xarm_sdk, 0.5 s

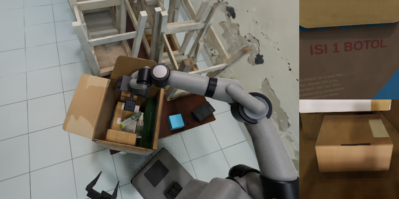R 582 -96 416, 18 0 -98, 77 62 14, 89. L 372 226 266, 35 -93 10, -93 -36 0, 89. Base. Camera 346 99 1068, 22 -32 -92, -68 -72 9
right.set_servo_cartesian([582.0, -95.8, 416.2, 171.9, 6.2, 127.7])
right.set_gripper_position(841)
left.set_servo_cartesian([372.2, 225.9, 266.1, 2.5, -84.0, 108.4])
left.set_gripper_position(841)
base.move(0.0, 0.0, 0.0)

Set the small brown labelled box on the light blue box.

right.set_servo_cartesian([588.4, -85.0, 378.5, 172.5, 5.8, 129.0])
right.set_gripper_position(850)
left.set_servo_cartesian([372.2, 225.8, 266.2, 2.3, -84.0, 108.6])
base.move(-0.1, 0.0, 0.0)
